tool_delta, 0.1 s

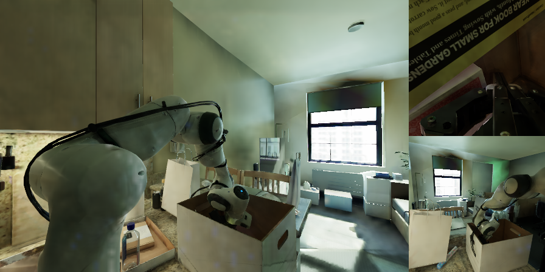R 108 523 891, -15 84 52, -39 -54 75, 0. Camera 541, 0 -1 100, 100 1 0

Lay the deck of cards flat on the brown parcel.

R503482485508499501501
